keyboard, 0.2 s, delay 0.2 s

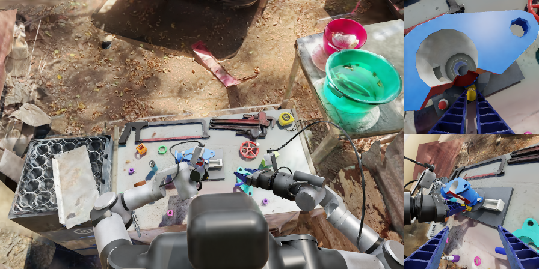R 142 1013 333, -74 45 51, 66 63 41, 76. L -34 1112 378, 18 86 48, 94 0 -34, 14. Camera 1204, -1 90 44, 100 2 0

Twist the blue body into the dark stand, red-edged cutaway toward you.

L> r1 x14
